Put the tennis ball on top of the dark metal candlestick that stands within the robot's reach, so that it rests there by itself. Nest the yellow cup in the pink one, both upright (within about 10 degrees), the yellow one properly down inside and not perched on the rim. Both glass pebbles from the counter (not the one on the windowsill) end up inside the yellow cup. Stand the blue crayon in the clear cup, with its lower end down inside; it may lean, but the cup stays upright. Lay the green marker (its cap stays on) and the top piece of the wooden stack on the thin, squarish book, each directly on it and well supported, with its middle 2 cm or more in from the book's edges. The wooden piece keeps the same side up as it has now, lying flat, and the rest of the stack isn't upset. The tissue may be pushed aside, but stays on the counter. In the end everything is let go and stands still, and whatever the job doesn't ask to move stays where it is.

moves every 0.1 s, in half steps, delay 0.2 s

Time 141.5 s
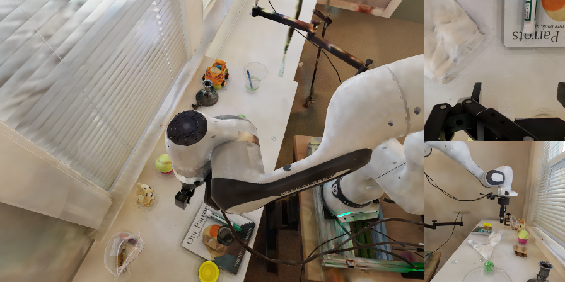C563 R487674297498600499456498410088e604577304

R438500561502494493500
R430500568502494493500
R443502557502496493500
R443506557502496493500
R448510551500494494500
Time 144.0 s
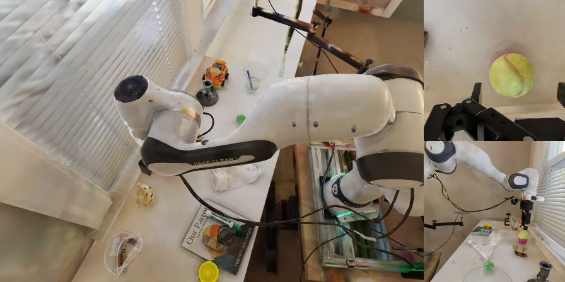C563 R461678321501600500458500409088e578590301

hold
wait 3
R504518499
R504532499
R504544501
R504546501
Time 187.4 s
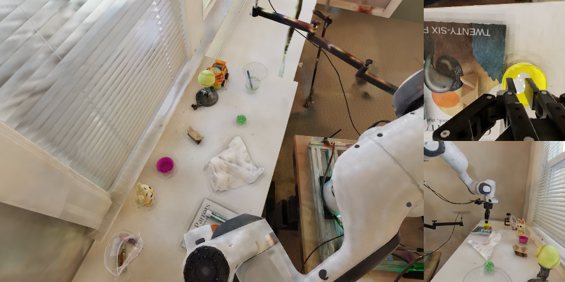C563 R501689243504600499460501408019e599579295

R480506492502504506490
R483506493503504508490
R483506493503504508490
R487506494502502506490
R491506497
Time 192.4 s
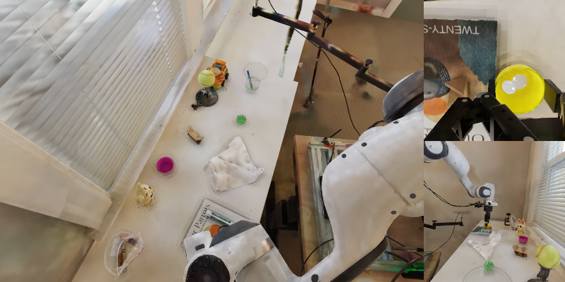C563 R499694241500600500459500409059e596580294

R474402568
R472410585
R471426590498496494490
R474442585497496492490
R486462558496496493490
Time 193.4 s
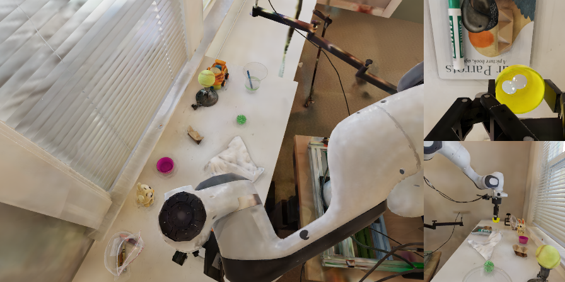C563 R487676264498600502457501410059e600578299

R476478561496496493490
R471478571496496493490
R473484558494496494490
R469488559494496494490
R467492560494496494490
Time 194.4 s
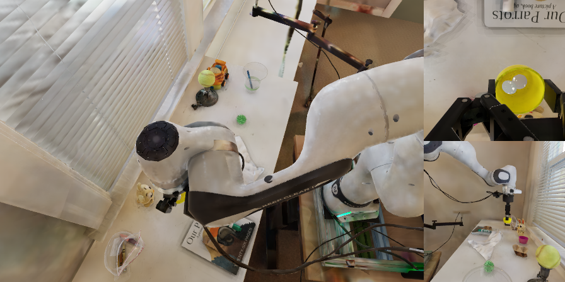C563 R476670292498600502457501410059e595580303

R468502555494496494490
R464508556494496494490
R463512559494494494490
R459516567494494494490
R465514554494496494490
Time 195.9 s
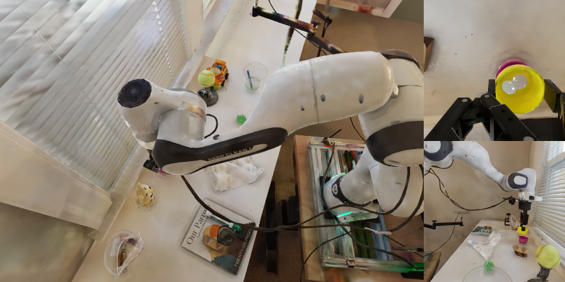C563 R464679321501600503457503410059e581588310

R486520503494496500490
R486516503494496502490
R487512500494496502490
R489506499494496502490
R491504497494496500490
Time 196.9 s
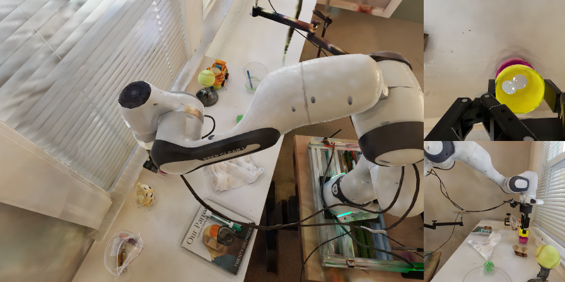C563 R462683322501600500459501409059e579589310

R501498496
R501498496
R503498497
R504498499
R504500501
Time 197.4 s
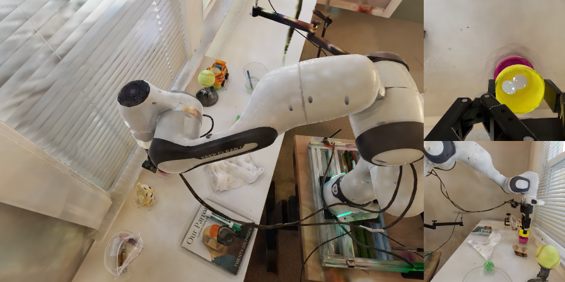C563 R461683322500600500459500409059e578589311

R504500501
R504500501
hold
hold
hold
R500512500
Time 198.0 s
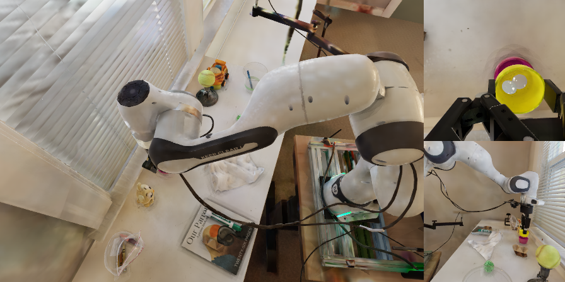C563 R462683322501600499459500409059e578590311

R500524500
R498532501
R498536501
R496534499
R494530500
R494528500
R496526501
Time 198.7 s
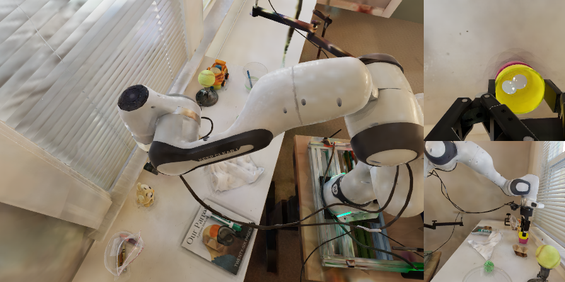C563 R462687321503600499459501409059e576591311

R496526501
R498520501
R498514501
R498510501
R498510501
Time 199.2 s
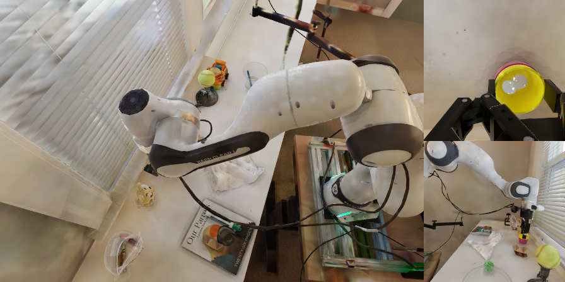C563 R462690321503600499459501409059e575592311

R498510501
R498510501
R500510500
R504510501
R506510500
R508508499
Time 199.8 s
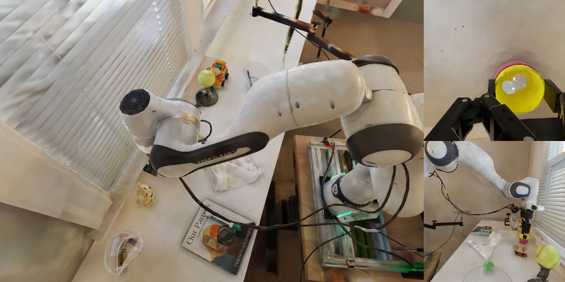C563 R461691322501600499459500409059e575592311

R506508500
R506508500
R506508500
R506508500
R506508500501502497515
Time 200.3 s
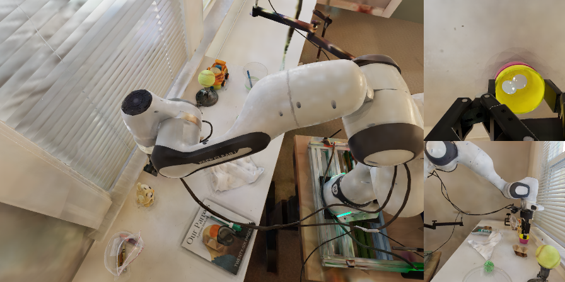C563 R461691322500600499459500409059e576591311

R506508500501502497515
R510478499501502497515
R508444497502502499509
R516396492
R533360485
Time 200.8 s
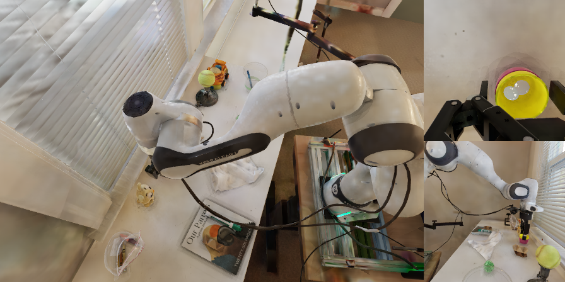C563 R462692321501600499459500409074e576591311

R533376485
R525408487
R519448494
R512476498
R510486499
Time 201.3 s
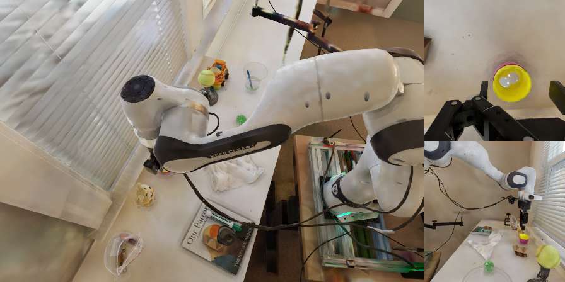C563 R465677320499600500459500409074e583586310

R508484499
R504482499
R502482499
R498484501
R499488503
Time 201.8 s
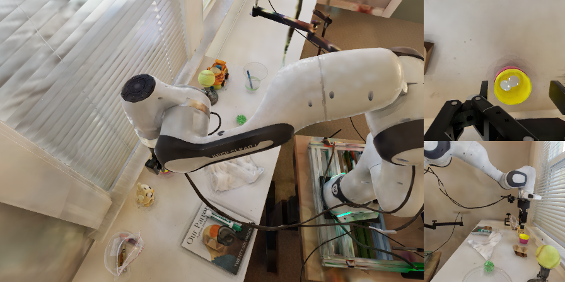C563 R466676319501600500459500409074e583586310

R497494503
R497500503
R499502503
R499504503
R499504503
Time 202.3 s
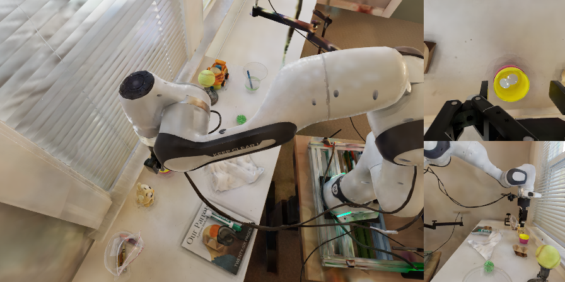C563 R466674319501600500459501409074e584586309

R498504501
R498504501
R498504501
R498504501
R498504501
R498504501
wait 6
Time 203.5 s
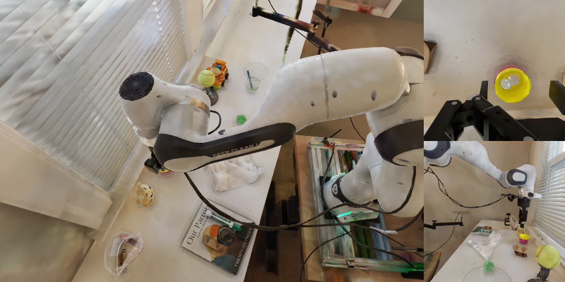C563 R466674319501600500459501409074e584586309

hold
hold
hold
hold
hold
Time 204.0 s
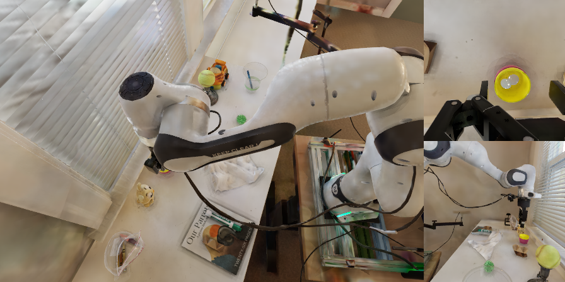C563 R466674319501600500459501409074e584586309

hold
hold
hold
hold
hold
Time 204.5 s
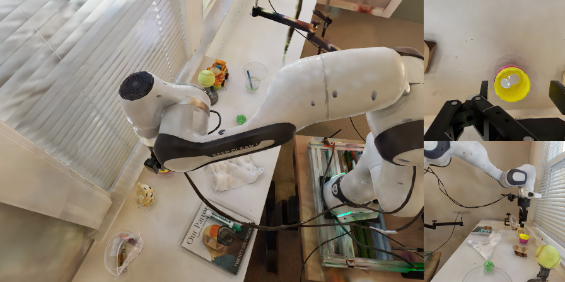C563 R466674319501600500459501409074e584586309

done
